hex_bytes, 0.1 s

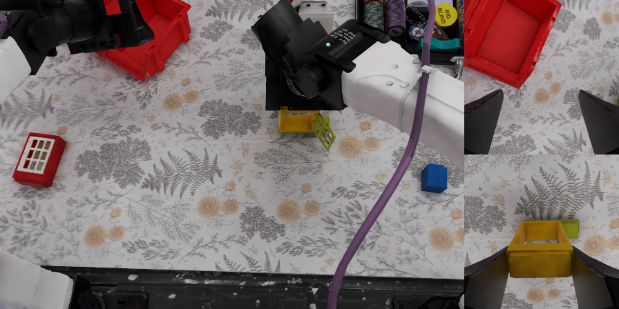R 65 597 340, 0 85 52, 100 1 -3, 64. L -230 535 448, 31 65 69, 94 -29 -15, 91. Camera 705, -8 92 37, 100 8 0

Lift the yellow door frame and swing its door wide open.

7FB8028157FD7F7801554800800800800800800000
